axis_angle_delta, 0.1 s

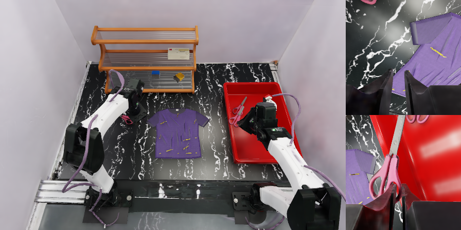R 310 -255 128, 72 7 -69, -32 -85 -42, 8. L 325 195 103, 26 3 -97, 62 -77 15, 17. Camera -142 32 947, 51 2 -86, 2 -100 -1

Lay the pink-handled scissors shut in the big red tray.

right position: 3.2 -2.0 1.9; rotation: 0.21 -0.97 -0.13 3.5; gripper: 0.0
left position: 1.9 1.8 0.0; rotation: 0.22 -0.40 0.89 4.9; gripper: 1.8
